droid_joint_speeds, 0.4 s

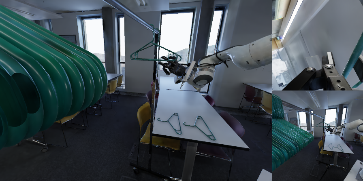R joints -14 11 2 -108 123 89 -18, 693 86 649, 41 78 47, 0 -51 86, 31. Camera 138 657 681, 79 -54 -29, -56 -83 1

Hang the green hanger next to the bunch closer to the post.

[-0.11, -0.02, -0.06, -0.15, -0.08, -0.20, -0.03, 0.64]
